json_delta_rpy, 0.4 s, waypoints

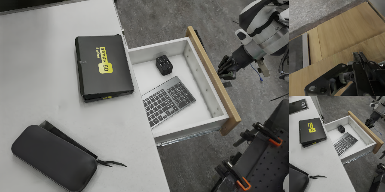R 447 -195 -128, 31 48 -82, -60 77 23, 0. Camera 313 380 632, 33 -36 -87, -73 -68 0

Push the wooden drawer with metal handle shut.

{"arm": {"position": {"x": 64.5, "y": 107.0, "z": 5.1}, "rotation": {"roll": 1.2, "pitch": 0.7, "yaw": -0.1}}}
